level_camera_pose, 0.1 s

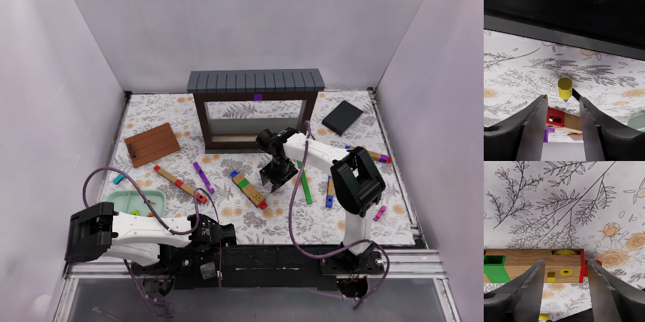R 81 897 435, 0 100 1, 64 0 -77, 39. L -151 920 281, -8 97 25, -95 0 -31, 31. Camera 949, -2 86 51, 100 2 0
R520724359500600501564500423039 L462730320492597525405500469031

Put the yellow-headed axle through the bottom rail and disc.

R520724359500600501564500423040 L462731320492597525405500469030
